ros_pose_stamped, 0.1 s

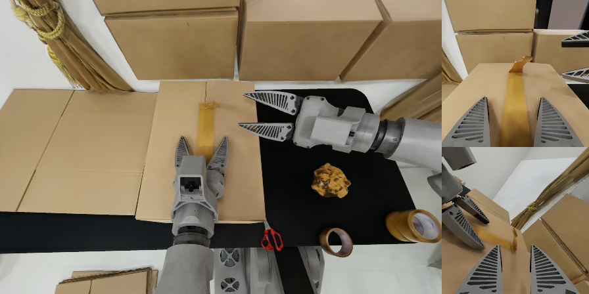R 572 178 342, 42 86 -29, 75 -14 64, 59. L 529 284 265, 91 0 -42, 0 -100 0, 102. Camera 321 238 698, 40 0 -91, 0 -100 0
right_pose: {position: {x: 0.5720, y: 0.1778, z: 0.3417}, orientation: {x: -0.480, y: -0.644, z: -0.584, w: 0.113}}
right_gripper: {position: 0.0593}
left_pose: {position: {x: 0.5293, y: 0.2844, z: 0.2647}, orientation: {x: 0.843, y: -0.001, z: 0.538, w: 0.001}}
left_gripper: {position: 0.1019}

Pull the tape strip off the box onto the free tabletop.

right_pose: {position: {x: 0.5761, y: 0.1890, z: 0.3409}, orientation: {x: -0.466, y: -0.663, z: -0.575, w: 0.109}}
right_gripper: {position: 0.0602}
left_pose: {position: {x: 0.5264, y: 0.2844, z: 0.2560}, orientation: {x: 0.848, y: -0.003, z: 0.529, w: 0.001}}
left_gripper: {position: 0.1024}
